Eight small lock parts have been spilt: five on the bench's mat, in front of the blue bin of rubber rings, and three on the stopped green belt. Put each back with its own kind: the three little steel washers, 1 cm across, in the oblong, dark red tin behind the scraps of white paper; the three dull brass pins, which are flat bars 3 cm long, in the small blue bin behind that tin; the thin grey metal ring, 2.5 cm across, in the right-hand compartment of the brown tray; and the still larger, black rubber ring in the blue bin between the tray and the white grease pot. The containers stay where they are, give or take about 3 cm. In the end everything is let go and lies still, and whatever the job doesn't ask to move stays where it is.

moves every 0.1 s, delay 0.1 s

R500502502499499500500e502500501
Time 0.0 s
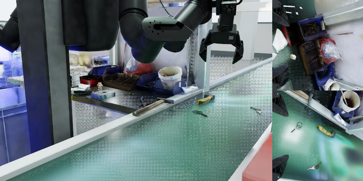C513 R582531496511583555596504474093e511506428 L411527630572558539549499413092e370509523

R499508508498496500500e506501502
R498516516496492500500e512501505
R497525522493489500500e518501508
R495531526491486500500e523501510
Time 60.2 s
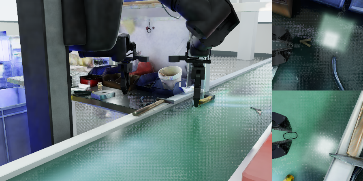C513 R568578520500600500526500597021e552489439 L487584595500600499465499406009e417514578

R501492502 L502496502
R501491502 L502496502
R501491502 L503495502
R501492502 L503496502
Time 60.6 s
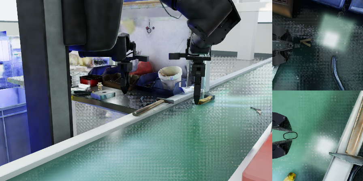C513 R569575520500600500526500597021e552488438 L487584595500600499465499406009e417514579

R501492502 L502496502
R501492502 L502496502e502496506
R501493501 L502496502e502496506
R501494501 L503496503
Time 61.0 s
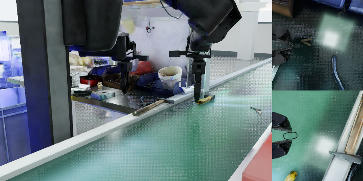C513 R569573520500600500526500597021e553487438 L487583595500600499466499406009e417513580

R501494502 L503497502
R501494502 L503496502
R501495502 L502496502
R501495502 L502497501
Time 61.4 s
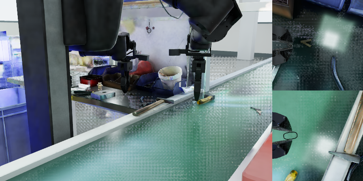C513 R569571520500600500526500597021e553486437 L487583595500600500465500406009e417513581

R501495502 L501498501
R501496502 L502498501
R501493502 L502495501
R501489501 L502491501
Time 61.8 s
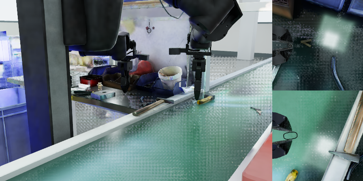C513 R569570520500600500526500597021e554485437 L487582595500600500465500406009e417513581

R501491502 L501493501
R501496502 L501497501
R501498502e504496502
R501498502e504496502
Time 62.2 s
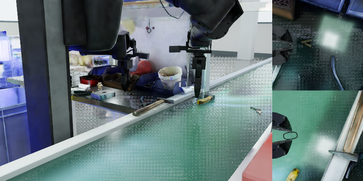C513 R569568519500600500526500597021e554484437 L488580595500600500465500406009e417512582

R501497503
R500498503
R501498502
R502499501
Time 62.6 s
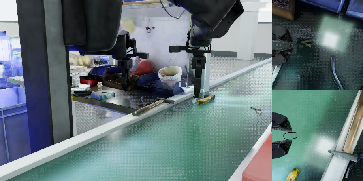C513 R568568520500600500526500597021e555484437 L488580595500600500465500406009e417512582

R501499501
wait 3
L499500502500499500491e500500500
L498498508499496499491e498500500
L495496517498492498491e495501499
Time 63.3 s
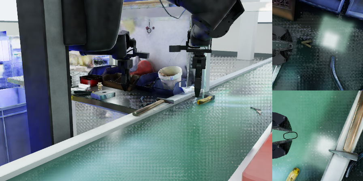C513 R569568520500600500526500597021e555483437 L488580596501600500466500406009e417512582

L490495525498488497492e491502498
L484494533498484495491e487502498
L478493540497481494491e484502498
L472491546497479494491e482502497
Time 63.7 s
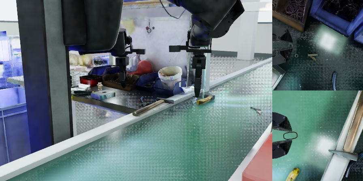C513 R569568520500600500526500597021e555483437 L484577607507600497483498401009e413512582

L464490550498478494491e481502497
L455490551499477494491e478501496
L447490552500476495491e477501496
L442489550501476495491e477500495
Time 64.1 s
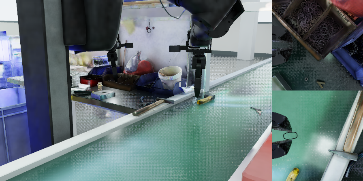C513 R569568520500600500526500597021e555483437 L470573627516599498513496401009e405513581

L438489547501477495491e476499495
L436489542502479496491e477499495
L437488536503481497491e479498495
L442489529502483497491e481498495
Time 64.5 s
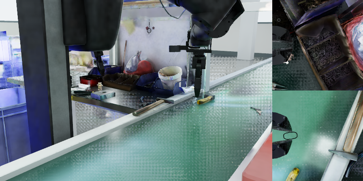C513 R569568520500600500526500597021e555483437 L448568646522597506542496409009e397513580

L450490523502486498491e484498496
L461493516502489499491e488498497
L476497508501494499491e493499497
L489499503e497500498
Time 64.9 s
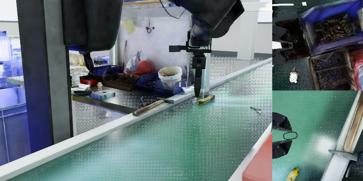C513 R569568520500600500526500597021e555483437 L431564655523596513557497418009e391512579

L496500501
hold
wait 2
R495501506500499500500e499505504
R481504521502494500500e495517512
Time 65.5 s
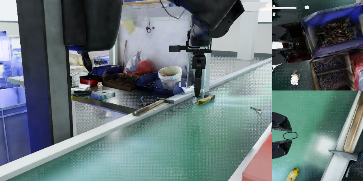C513 R569568520500600500526500597021e554485438 L429564655523596513558497419009e390512578

R461505542506487499500e490530523
R441500563509480497500e487539536
R427489580511475495500e485541551
R419476589514471492500e484537562
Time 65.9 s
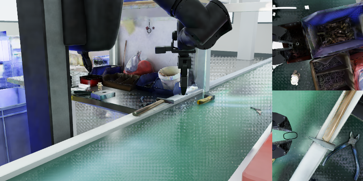C513 R553568540504600509505491599021e551495449 L429564655523596513558497419009e390512578

R420463588516471490500e485528565
R425457576516474489500e486519562
R440459557514480489500e488510551
R461473533508487493500e492504533
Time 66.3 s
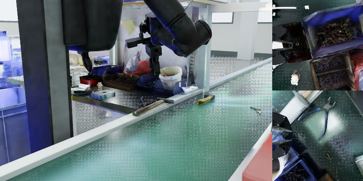C513 R524554573512594532467473590021e546506472 L429564655523596513558497419009e390512578

R484489513503494497500e497501514
R498498503
hold
hold
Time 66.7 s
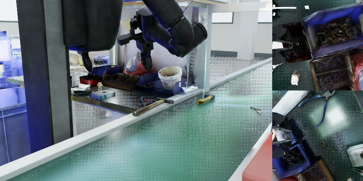C513 R517549579513592538458471586021e545507479 L429564655523596513558497419009e390512578

hold
R500502503500501500500e499501502
R497508513501503503500e497501509
R494514527502505505500e494502518
R493519538502507506500e491501527
R493522546503508507500e488500533
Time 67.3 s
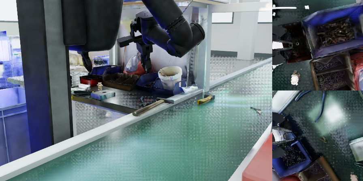C513 R516553587511591539464467587021e543507484 L429564655523596513558497419009e390512578

R495523550504509506500e487498536
R499522551504510504500e486496538
R502519550504510501500e485494538
R506515546505509500500e485493535
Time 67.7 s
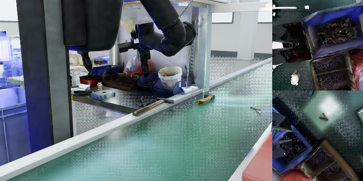C513 R516562607510589544479459589021e539507498 L429564655523596513558497419009e390512578

R507511538505507499500e487492528
R508508528503506498500e490493522
R505504517502504498500e493495515
R502501507e497498506
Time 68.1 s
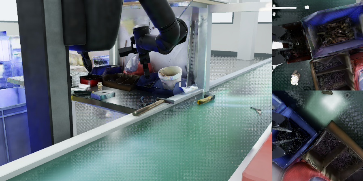C513 R519566621516586548487454588021e535504508 L429564655523596513558497419009e390512578

hold
hold
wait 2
R500501502 L502505500
R500503503 L503510501
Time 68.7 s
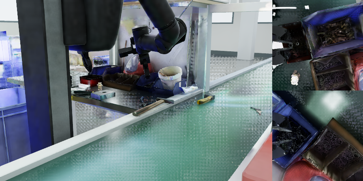C513 R519567622517586548487453588021e534504509 L429565655523596513558497419009e391512578

R500504503 L504512501
R500504502 L503510502
R500504502 L503510502
R500504502e504495504 L503511502
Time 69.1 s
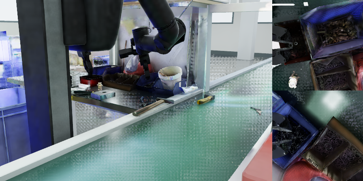C513 R520568623517586548488453588021e533504510 L430569656523596513558497419009e393514576

R500504502e504494505 L504511502
R503504503 L504511502
R503505502 L504510503
R500505502 L504510503
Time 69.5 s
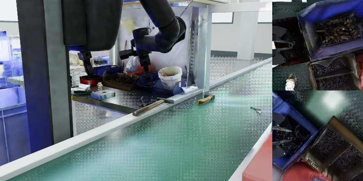C513 R520570624517586548487453588021e534502512 L431574656523596513558497419009e396515575

R499507504 L504510503
R500509505 L504511502
R501506503500500501519 L502506501500500500514
R500502501500500501519e504495504 L501501500500499500509
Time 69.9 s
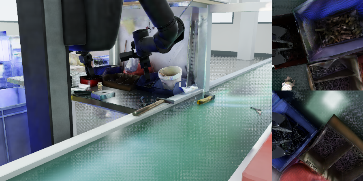C513 R520573626516586548487453588022e533502513 L432579657523596513558497419010e398515575

R500498499500500500515e506494503 L499493501500500500507
R501496499500499499506 L499488500
R499496498 L497485501
R499497498 L497487500
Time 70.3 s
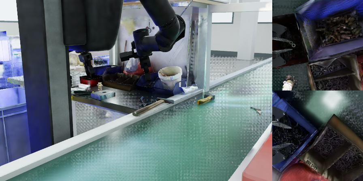C513 R520572626516586548488453587038e534501514 L432576656523596512558496419017e398515575

R499497498 L497487499
R499496498 L497487499
R500496498 L497487500
R500496498 L497487500
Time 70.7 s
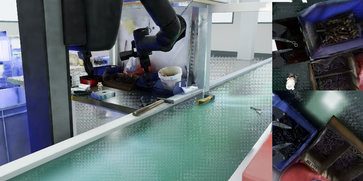C513 R520571625516586548487453588038e535501513 L431572656523596512558496419017e395514576

R500497499 L498491500
R500498499e505495503 L498492500e490495504
R500497499e505494503 L498492499e489494505
R500496500 L497491501
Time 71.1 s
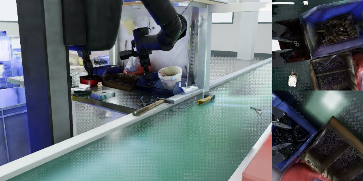C513 R520570624516586548488453588038e536500513 L430568655523596512558496419017e392513577

R499497499 L498492500
R499499498 L498492500
R500499498 L498492500
R500499498 L499493500
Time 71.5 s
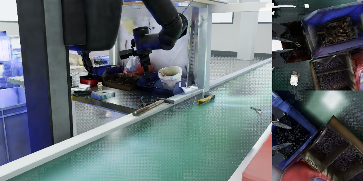C513 R520569624516586548487453587038e537499513 L429565655523596512558496419017e390511579

R500498499 L499494500
R499498499 L499494500
R500498499 L499495500
L499495500e491494504
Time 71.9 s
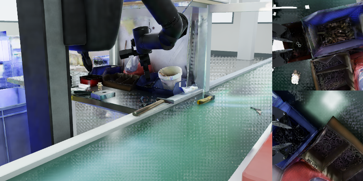C513 R520569624516586548487453587038e537499513 L429563655523596512558496419017e388510580

R501499499e504495503 L499495500e490493505
R500498499e504495503 L498495501
R500498500 L499497500
R499495497 L498493499501500500506
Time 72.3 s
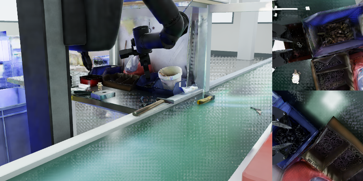C513 R520568624516586548487453587038e538498513 L428562655523596513558497419017e386509581

R498492494 L498489498501500500506
R498494496 L498492500501500501505
R499498499 L499497501e494494505
Le496496504
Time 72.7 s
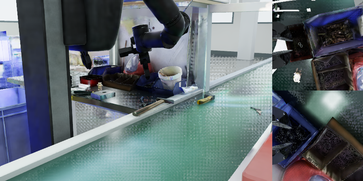C513 R519566623516586548487453587038e539498512 L428560654523596513559497419022e384508582

L500497502
L501498501
L501498501
hold
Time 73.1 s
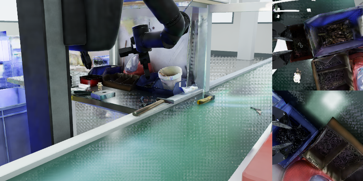C513 R519566622516586548487453587038e539498513 L428560654522597513558498419023e383507582

hold
hold
hold
R497500499e499501499
R487499495500498502500e497506495
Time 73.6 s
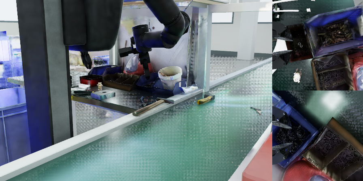C513 R519566622516586548487453587038e539498512 L428559654523596514558498419023e383507583

R474498490499496504500e493513489
R465497484499495507500e489520482
R462493480501495508500e485525475
R466490475501495507500e482528468
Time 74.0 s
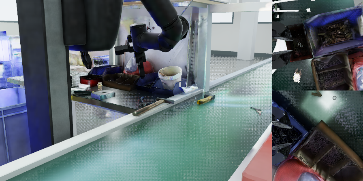C513 R509564619508587549485452586038e536504508 L428559654523596514558498419023e383507583

R476488470501497506500e479529463
R490486467501500504500e476528457
R507487461500503502500e473526452
R525490454499506498500e471523447
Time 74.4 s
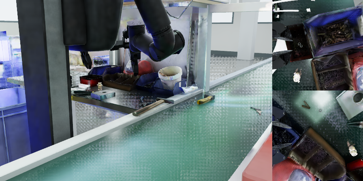C513 R501558607502586552483449585038e527514493 L428559654523596514558498419023e383507583

R542495445497509494500e470518444
R554501435493512491500e468513443
R563504424490515488500e468507442
R566504414488516486500e469501443
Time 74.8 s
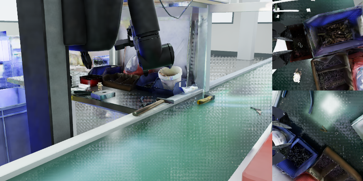C513 R519555584518588545489457589038e515520472 L428559655523596514558498419023e383507583

R565503406485515485500e471496444
R562500403483515484500e474492449
R554495406483515485500e477489454
R544492413484513486500e480487460
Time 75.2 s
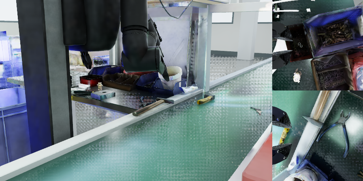C513 R543555547545587519501478598038e503519453 L428559655523596514558498419023e383507583

R534489425485510488500e483488468
R523490443488507491500e488490476
R514493466493505495500e493493486
R505498484497502498500e496497494
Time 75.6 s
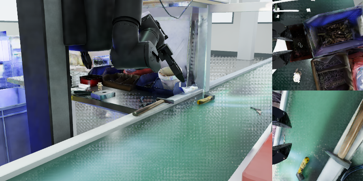C513 R554550520558581497512495599038e497515442 L428559655523596514558498419023e383507583

R501500494
R500501497
hold
hold
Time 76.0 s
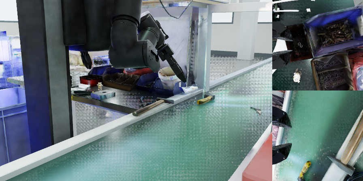C513 R555550518559581495513497599038e496514440 L428559655523596514558498419023e383507583

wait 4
L503501498499501500500e501500500
L513506493499505501500e505502501
L527513485498511502500e510504500
L542518475497516503500e516506500
L552521467497520505500e520507501
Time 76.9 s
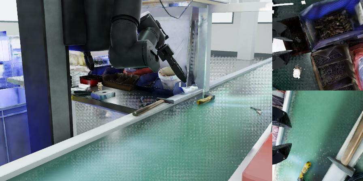C513 R555550517559581495513497599038e496514440 L435562651521597510550498413023e386508583

L559523459497525505500e524508501
L563523453497528506500e526508500
L562521449498529506500e528507501
L561520445499530506500e528506500
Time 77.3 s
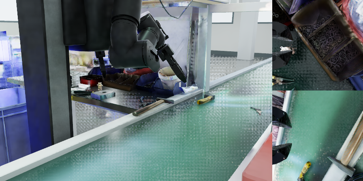C513 R555550517559581495513497599038e496514440 L457571634515599501517498402023e395510583

L555517444500531507500e527505500
L549514444501530506500e526504499
L541512448502528506500e523503499
L533510453502525505500e520502499
